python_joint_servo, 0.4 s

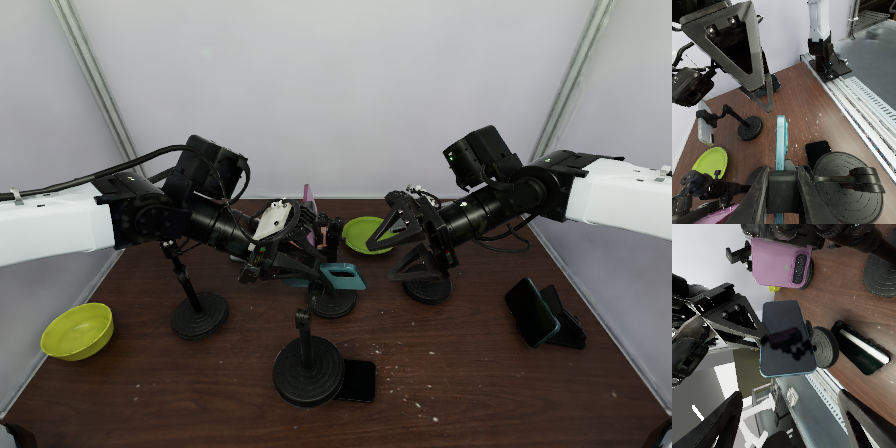R joints 35 92 78 -39 -55 39, 238 -67 250, -18 87 -45, 16 -43 -89, 85. L joints -42 89 73 -25 44 50, 231 38 244, -6 -88 -47, -94 22 -28, 24. Camera -88 6 583, 77 0 -63, 0 -100 0
right.servo_j([0.609, 1.602, 1.367, -0.677, -0.963, 0.688])
right.gripper.move(0.085)
left.servo_j([-0.737, 1.549, 1.267, -0.436, 0.767, 0.872])
left.gripper.move(0.024)

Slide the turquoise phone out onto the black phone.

right.servo_j([0.636, 1.655, 1.338, -0.518, -0.983, 0.740])
right.gripper.move(0.086)
left.servo_j([-0.737, 1.553, 1.277, -0.451, 0.758, 0.872])
left.gripper.move(0.000)
